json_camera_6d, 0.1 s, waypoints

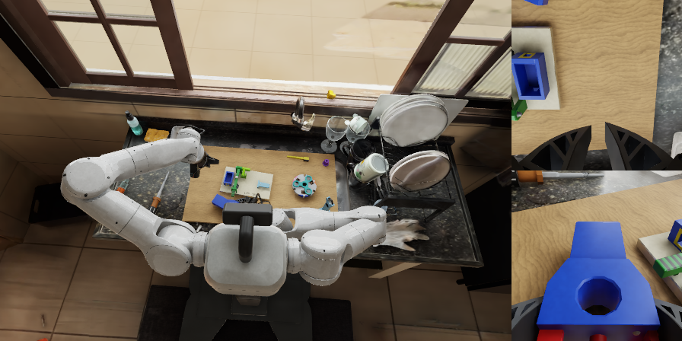R -96 166 1236, -75 -14 64, 50 -76 41, 64. L -212 -26 1198, 5 21 98, -99 -14 8, 20. Camera 1209, 1 -47 -88
{"right": {"position": [-0.096, 0.166, 1.236], "rotation": [-0.432, -0.631, -0.644, 0.496, -0.763, 0.415], "gripper": 0.064}, "left": {"position": [-0.212, -0.026, 1.198], "rotation": [-0.157, 0.968, -0.197, -0.986, -0.143, 0.081], "gripper": 0.020}}

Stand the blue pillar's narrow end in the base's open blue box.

{"right": {"position": [-0.097, 0.157, 1.223], "rotation": [-0.423, -0.631, -0.650, 0.497, -0.762, 0.416], "gripper": 0.022}, "left": {"position": [-0.212, -0.025, 1.198], "rotation": [-0.157, 0.968, -0.195, -0.986, -0.144, 0.079], "gripper": 0.020}}
